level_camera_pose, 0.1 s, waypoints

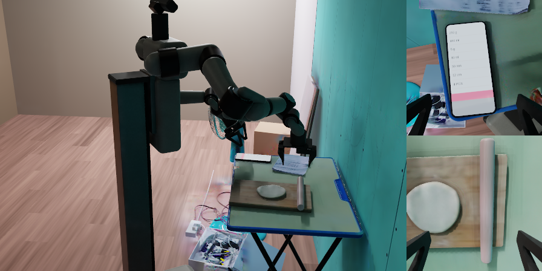R 345 688 1590, 4 98 17, 98 0 -20, 90. L 179 749 1984, 54 82 -18, -31 0 -95, 89. Base. Camera 835, 0 34 94, 100 0 0
R586672647504598517598500480090 L545687746554582482469500405089 B500500500

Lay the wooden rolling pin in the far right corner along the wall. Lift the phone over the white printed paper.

R586672647505598518598499479087 L545687746555582482469500405089
